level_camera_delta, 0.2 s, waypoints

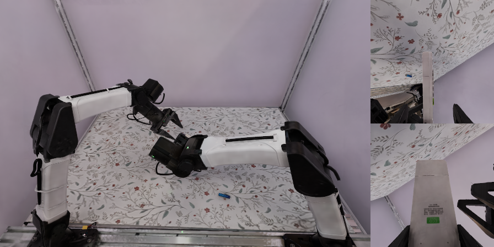R 8 483 470, 14 36 92, -83 -46 31, 54. L -46 487 523, 70 71 -8, 53 -43 73, 54. Camera 653, -1 65 76, 100 2 0

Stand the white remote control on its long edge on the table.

R500500500501501500475 L517520498499501501499
